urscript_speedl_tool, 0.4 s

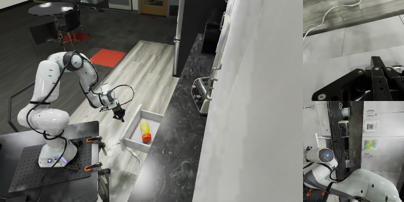R -239 1144 1002, 33 91 -26, 59 2 81, 0. Camera 1050, 0 68 74, 100 0 0

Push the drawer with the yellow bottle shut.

speedl(in_tool([-0.019, 0.014, 0.082, 0.00, -0.03, -0.03]), a=5)
rq_move(255)
